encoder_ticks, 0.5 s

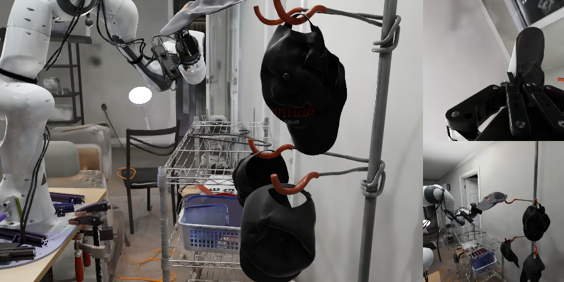R joints 57 18 -15 -111 -87 40 60, 445 106 468, -6 -87 49, 54 -44 -72, 7. Camera 575 -1095 417, -3 97 -23, 100 4 0
2694,2251,1879,790,1060,2505,2726,7

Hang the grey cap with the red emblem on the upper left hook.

2653,2340,1878,845,1091,2537,2780,0
